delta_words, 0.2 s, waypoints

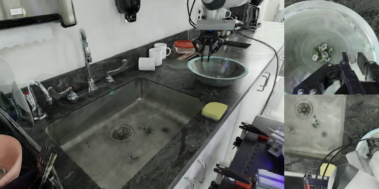R 277 302 797, 0 100 -1, -97 0 23, 21. Camera 572, -2 52 86, 100 3 0

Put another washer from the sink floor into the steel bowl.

R right 29 down 32 away 21 ccw 1 close 21
